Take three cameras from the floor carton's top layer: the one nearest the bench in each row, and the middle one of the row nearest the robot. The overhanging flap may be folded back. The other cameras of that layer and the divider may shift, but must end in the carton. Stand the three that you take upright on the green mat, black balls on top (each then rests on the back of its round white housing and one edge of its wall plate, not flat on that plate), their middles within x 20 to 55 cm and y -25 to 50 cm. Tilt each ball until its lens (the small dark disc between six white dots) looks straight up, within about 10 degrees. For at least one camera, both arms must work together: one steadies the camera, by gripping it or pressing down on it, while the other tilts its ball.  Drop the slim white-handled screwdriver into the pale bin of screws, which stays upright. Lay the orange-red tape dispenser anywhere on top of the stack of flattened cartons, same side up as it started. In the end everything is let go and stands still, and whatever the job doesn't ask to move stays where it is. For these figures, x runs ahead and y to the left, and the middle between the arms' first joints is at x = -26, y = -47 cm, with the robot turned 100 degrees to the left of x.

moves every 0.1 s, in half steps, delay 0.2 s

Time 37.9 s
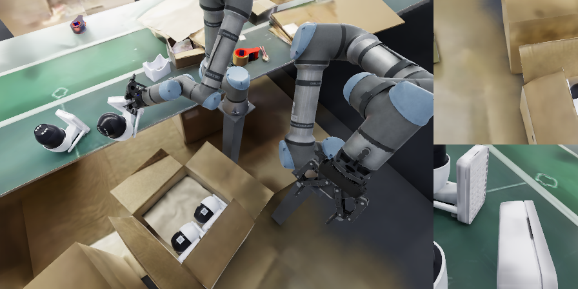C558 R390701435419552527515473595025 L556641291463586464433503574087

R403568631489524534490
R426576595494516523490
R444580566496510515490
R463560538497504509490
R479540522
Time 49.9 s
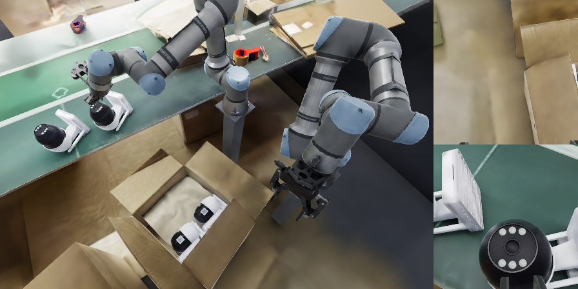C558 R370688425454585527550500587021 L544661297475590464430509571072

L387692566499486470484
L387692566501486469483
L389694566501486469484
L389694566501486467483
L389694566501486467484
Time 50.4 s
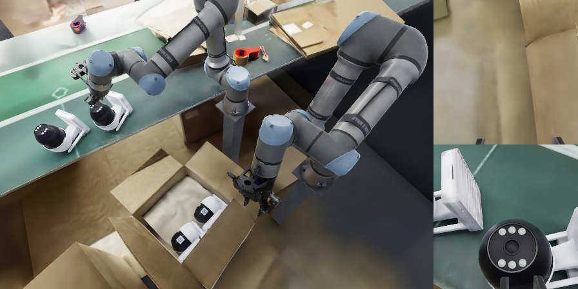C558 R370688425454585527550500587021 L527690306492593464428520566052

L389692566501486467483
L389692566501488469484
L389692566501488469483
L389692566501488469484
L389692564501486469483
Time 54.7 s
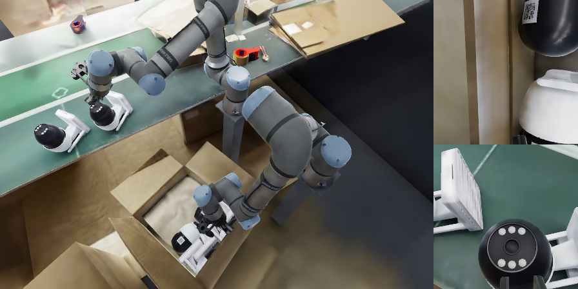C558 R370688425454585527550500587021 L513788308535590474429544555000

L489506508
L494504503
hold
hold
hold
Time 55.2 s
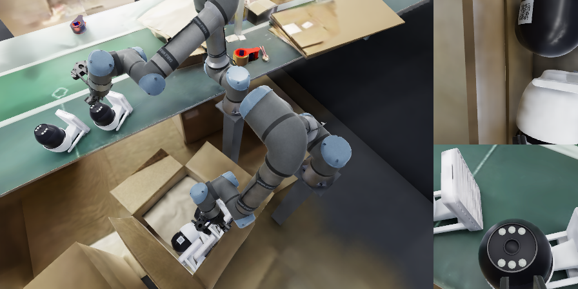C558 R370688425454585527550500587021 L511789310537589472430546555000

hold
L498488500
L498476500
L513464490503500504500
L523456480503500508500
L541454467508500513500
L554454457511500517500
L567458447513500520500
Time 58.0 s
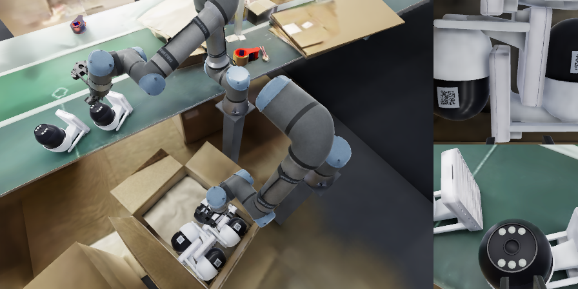C558 R370688425454585527550500587021 L506784334510599513423499563038

L496500503
hold
hold
hold
hold
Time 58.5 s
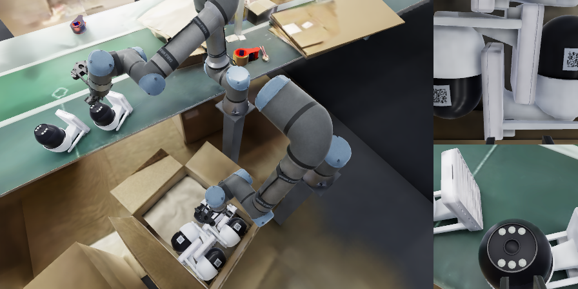C558 R370688425454585527550500587021 L505785335509599514423498563038

L506518497502500498500
L509536494503500495500
L519566491509500494500
L524590486513500492500
L530608483517500491500
L532620483519502489500
L530622485517502491500
L526622486515502492500
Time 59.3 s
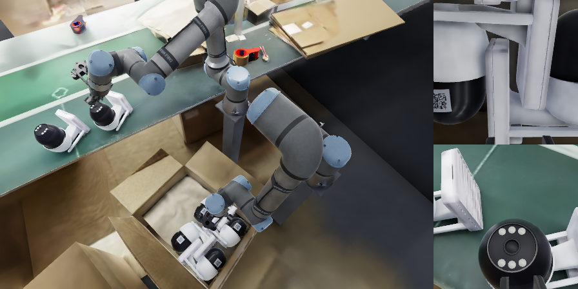C558 R370688425454585527550500587021 L508795334513597519422498563038

L519612491511500494500
L513604494508500497500
L508586497
L504572497
L502560498
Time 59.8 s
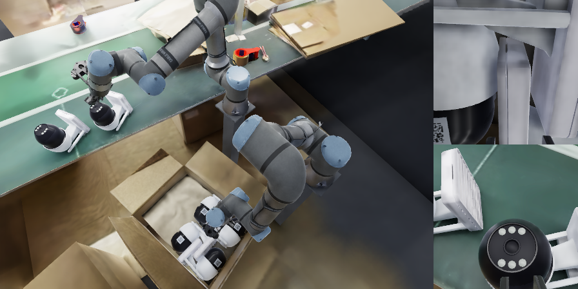C558 R370688425454585527550500587021 L511812332517595526423496563038

L502552498
L502544498500500500490
L500538498500500500490
L500534500500500500490
L498532500
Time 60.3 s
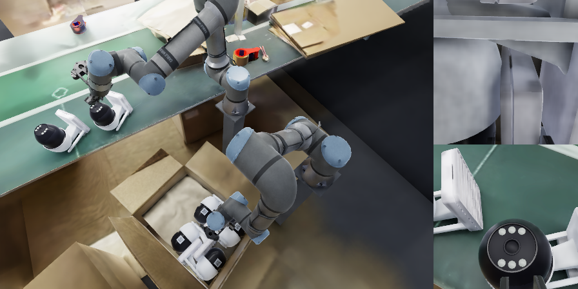C558 R370688425454585527550500587021 L511821332517595527423496563038

L496530503
L496530503
L496522503
L498514502
L498508500
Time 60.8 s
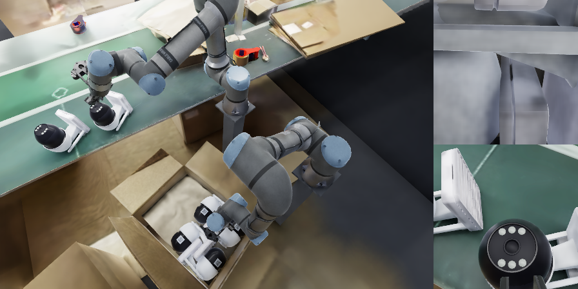C558 R370688425454585527550500587021 L511826332517595527422496563028

L500504500
L500502500500500500472
L500502500500500500472
L500502500500500500472
hold
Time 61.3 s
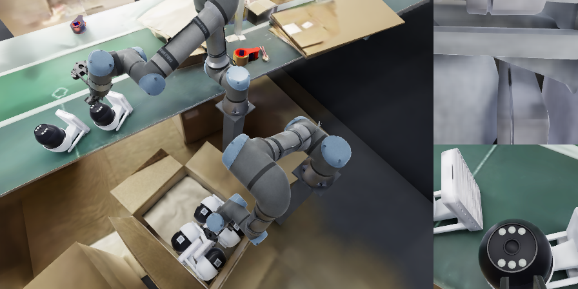C558 R370688425454585527550500587021 L511827332517595527422496563028

L500500500500500500475
L500500500500500500475
L500500500500500500475
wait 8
R507486503 L500484500
R513472508 L500470500
R525448514 L500450500
R533428519 L498432500
R547424529 L498412500
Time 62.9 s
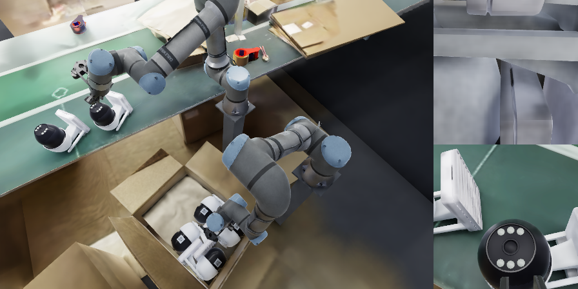C558 R371687425454585527550500587021 L511826332517595527422496563025

R557424540 L498396500
R569436552 L498380500
R578452561 L498370500
R586468567 L498354502
R590480571500498500500 L498340502
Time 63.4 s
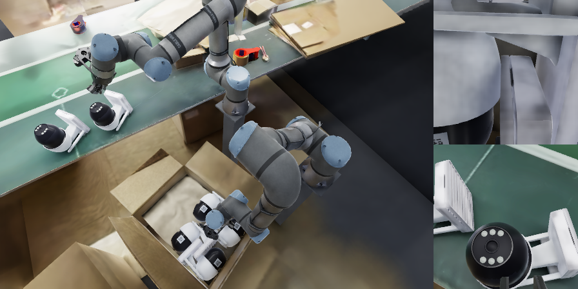C558 R377676430454585527550500587021 L511814332517595527423496563025

R590490573 L486322516497506509490
R592494572 L472308531494512515490
R593498574500496500500 L450306554491520530490
R593500574 L431308574486528541490
R593502574 L417314590484534551490
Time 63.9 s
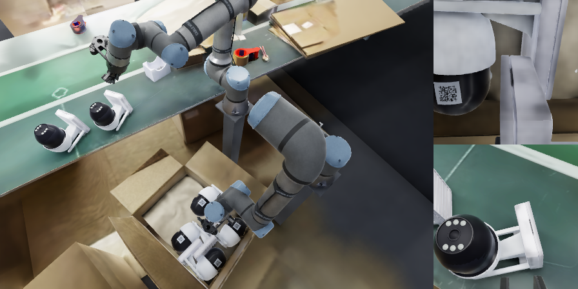C558 R390672440454585526550500587021 L509790333515596525424495565025

R593502574 L406316600483538557490
R593502574502496498500 L401318605481542560490
R593502574 L399318607481544562490
R592502572 L397318607479544562490
R590502573 L398318609480544564490
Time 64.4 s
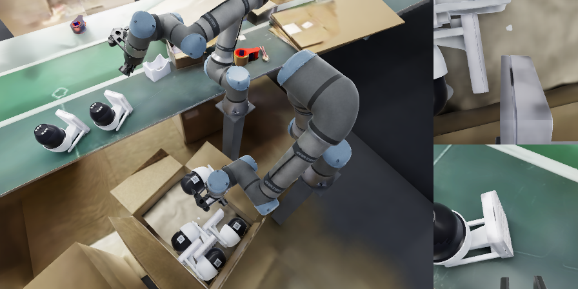C558 R404672451453585525548500588021 L496762346494598517439483577025

R590502573500496500500 L398318609480544564490
R591502575 L398318609480544564490
R593502574 L397322615480544564490
R593502574 L393326620480544564490
R593502574 L389338631480544564490
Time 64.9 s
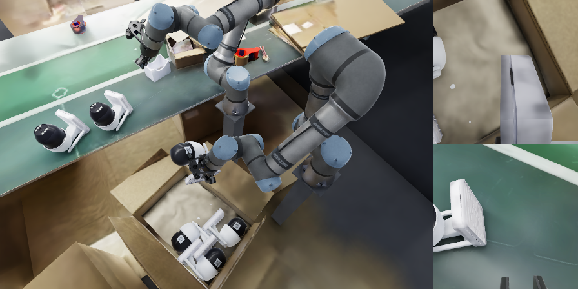C558 R418671462453585525547500588021 L481736362466593511465476591025

R591502575500498500500 L382346640480544564490
R590502573 L378368653482542564490
R588502573502496500500 L374384662481542562490
R579502564 L373412672483540559490
R570502558 L371432680483538557490
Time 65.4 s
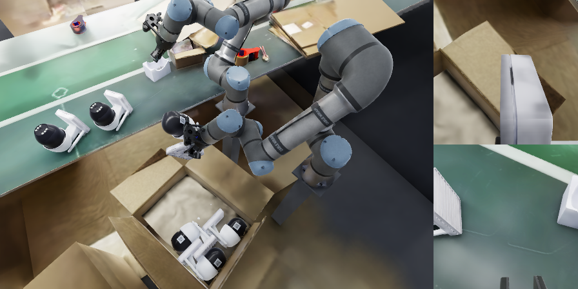C558 R431671473453585524546501589021 L464713381440579513494480598025

R549504541 L371456686484536555490
R533504527 L372474690484536553490
R517504516 L372488692484534551490
R509502509 L375496694483534549490
R505502503 L375502694483534549490
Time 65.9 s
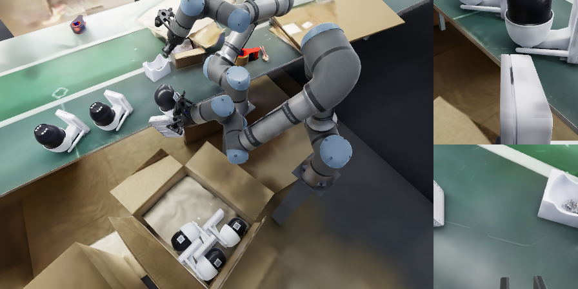C558 R441671481452585524545500589021 L444704408423560520518490598025

L375504696485534549490
L378510689485532547490
L381514683487530545490
L393532657490524538490
L403550633493518530490
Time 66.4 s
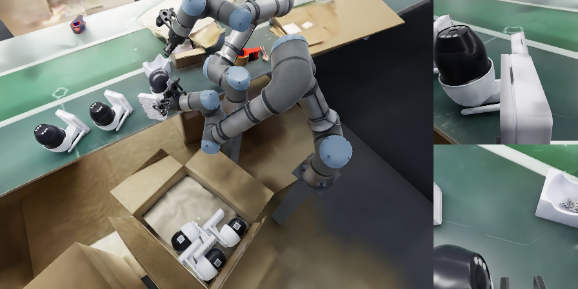C558 R442671482452585524545500589021 L425705436414542531536505593025

L426560595495512521490
L442564566496508513490
L463548538497504507490
L477530522
L487514510
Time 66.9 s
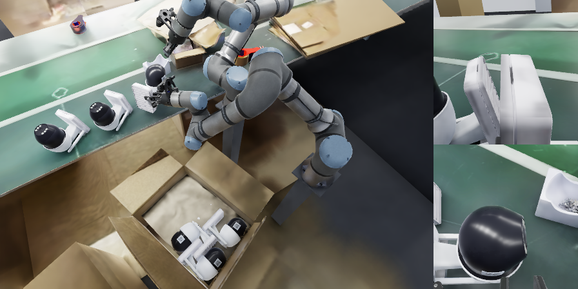C558 R442671482452585524545500589021 L411712455413531537543514589025

L495504505
hold
hold
hold
hold
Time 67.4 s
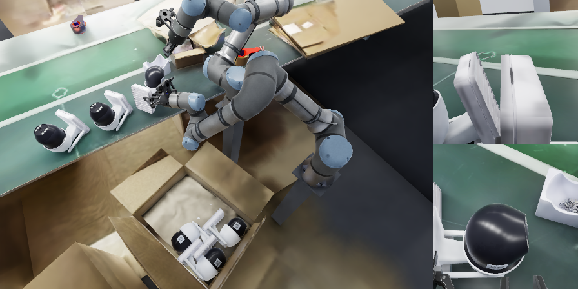C558 R441671481452585524545500589021 L409715457412530538543515589025

hold
R496514503 L502508500502500502490
R491528506 L506518501
R485548508 L511532502504502501490
R481564511 L513544504
R478576512 L513548504504504499490
R476582512 L511544502
R476586514 L506540501
R476586514 L504536499
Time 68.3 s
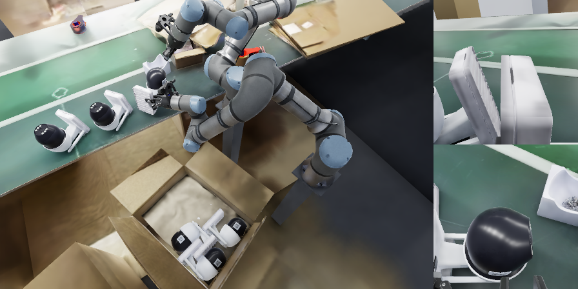C558 R439678483452585524545500589021 L410719457412529539544514589025

R478580514 L502528498
R480574511 L502518498
R485554508 L500510498
R491536506 L500506498
R495520505 L500504498
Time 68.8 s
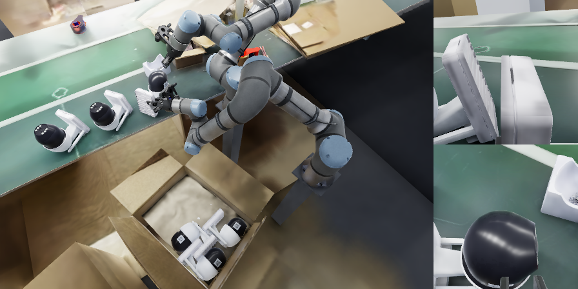C558 R436690484452585524545500589021 L411724458413529540545513588025

R498510502
R500504502
hold
hold
hold
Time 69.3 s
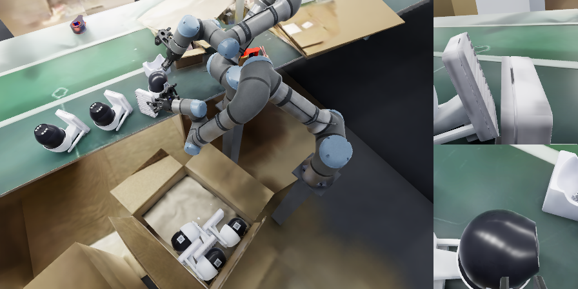C558 R435694485452585524545500589021 L411724457413529540545513588025

hold
hold
R500496498
R498496498
hold
hold
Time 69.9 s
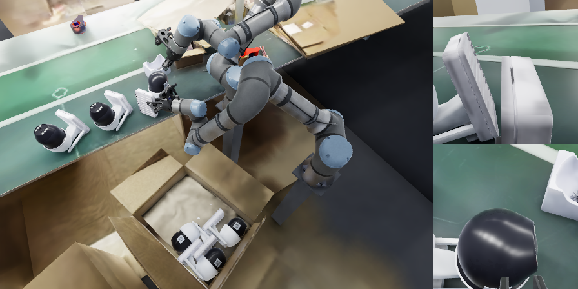C558 R435694485453585524545500589021 L411724457413529540545513588025

hold
hold
hold
hold
hold
hold
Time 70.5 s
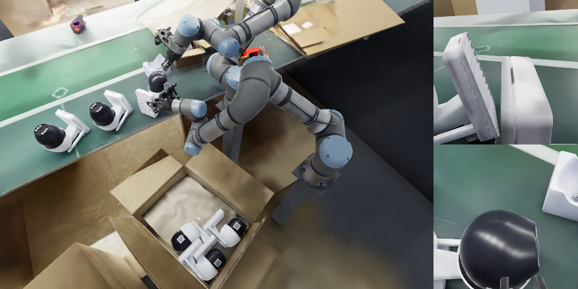C558 R435694485452585524545500589021 L411724457413529540545513588025

R498512512
R492520526
R483538547500502498500
R478550564
R472562579500504500500
R467568588
R466572590500506500500
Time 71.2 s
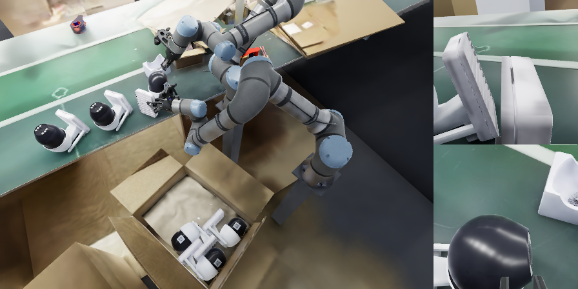C558 R433697490453585524545500589021 L411724457413529540545513588025

R465574588
R471568563
R478562538
R484536515
R488512500
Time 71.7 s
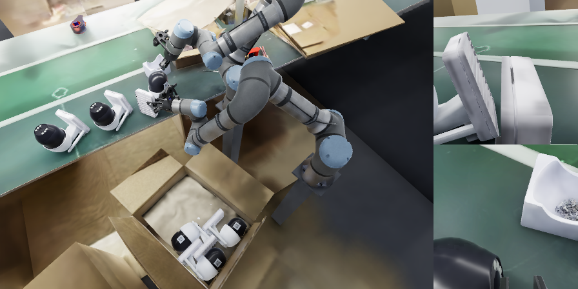C558 R427707502453585525547500588021 L411724457413529540545513588025

R488490488
R487476482
R484468474
R483466468
R482466464
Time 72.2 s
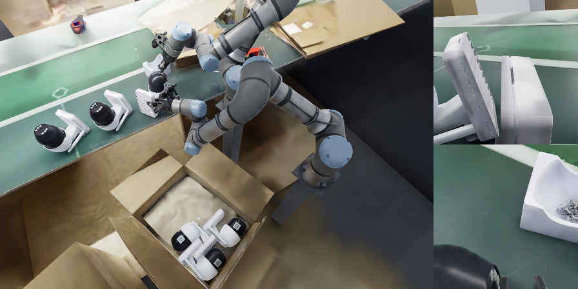C558 R425710502454585526548500588021 L411724457413529540545513588025

R480468461
R479472459
R477474457
R477480455
R476484453
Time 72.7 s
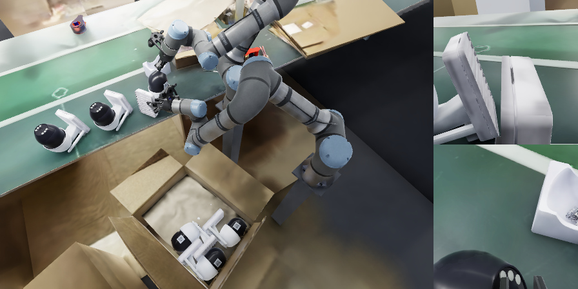C558 R423705498454585526548500588021 L411724457413529540545513588025

R476490453
R476496453
R477502455
R477506457
R483506468
